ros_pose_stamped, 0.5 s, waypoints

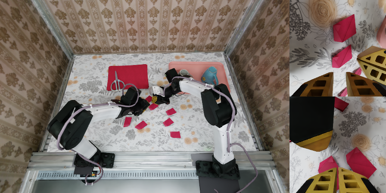R 338 23 43, -20 72 -66, 96 26 -1, 0. L 298 64 45, 40 -51 -76, 48 -59 65, 14. Camera -93 20 851, 49 6 -87, 8 -100 -2
right_pose: {position: {x: 0.3376, y: 0.0229, z: 0.0431}, orientation: {x: -0.554, y: -0.723, z: -0.247, w: 0.331}}
right_gripper: {position: 0.0000}
left_pose: {position: {x: 0.2984, y: 0.0636, z: 0.0454}, orientation: {x: 0.884, y: 0.314, z: 0.111, w: 0.329}}
left_gripper: {position: 0.0142}

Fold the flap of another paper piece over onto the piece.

right_pose: {position: {x: 0.2740, y: 0.0474, z: 0.0502}, orientation: {x: -0.501, y: -0.762, z: -0.221, w: 0.346}}
left_pose: {position: {x: 0.2186, y: 0.1147, z: 0.0572}, orientation: {x: 0.880, y: 0.324, z: 0.117, w: 0.329}}
left_gripper: {position: 0.0149}
